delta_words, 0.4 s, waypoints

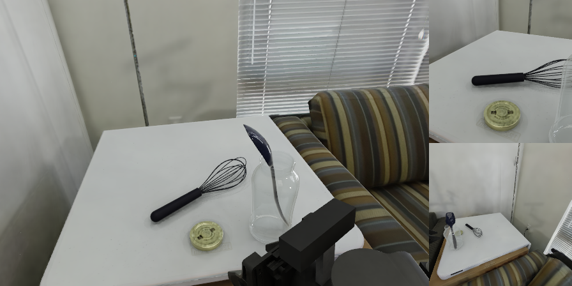R 48 365 256, -59 18 79, 80 1 59, 74. Camera 431, -1 51 86, 100 3 0

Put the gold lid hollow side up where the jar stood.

R left 36 down 42 away 27 tipaway 2 cw 9
